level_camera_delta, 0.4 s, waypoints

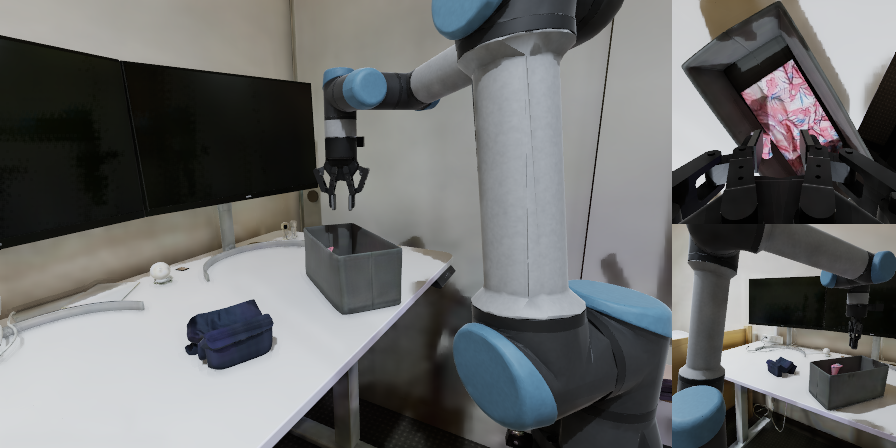R 11 153 902, 0 100 0, 98 0 -21, 34. Camera 366, -1 22 97, 100 3 0

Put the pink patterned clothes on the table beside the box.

R502640501500500500501
